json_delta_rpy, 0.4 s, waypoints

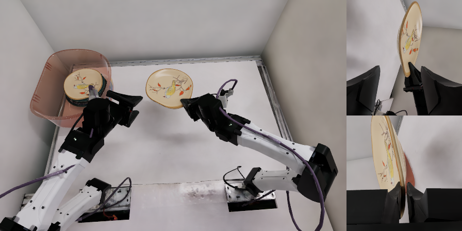R 313 -44 252, 86 27 -43, -35 -29 -89, 7. L 275 142 301, 83 -35 -42, 32 -32 89, 63. Camera -133 32 940, 49 -3 -87, -6 -100 0

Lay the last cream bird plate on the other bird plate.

{"right": {"position": {"x": -1.6, "y": -0.3, "z": -7.8}, "rotation": {"roll": -1.0, "pitch": 1.0, "yaw": 0.5}, "grip": 0.00}, "left": {"position": {"x": -0.9, "y": 0.2, "z": -3.9}, "rotation": {"roll": 0.4, "pitch": 0.6, "yaw": -0.1}, "grip": 0.73}}
